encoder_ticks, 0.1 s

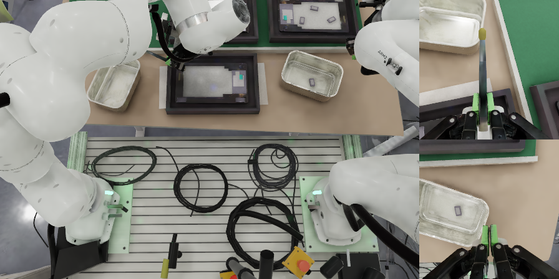R joints 5 -38 -7 -157 -5 129 3, 381 -425 160, 17 0 -99, 0 -100 0, 1. L joints -45 13 -3 -115 30 102 -142, 414 135 78, 10 59 -80, 99 -16 0, 8. Camera -144 10 973, 31 0 -95, 0 -100 0
2102,1611,1967,266,1988,3514,2082,1,1536,2195,2012,734,2388,3204,437,8

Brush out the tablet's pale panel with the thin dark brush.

2102,1611,1967,266,1988,3514,2082,0,1537,2185,2011,733,2386,3196,450,0
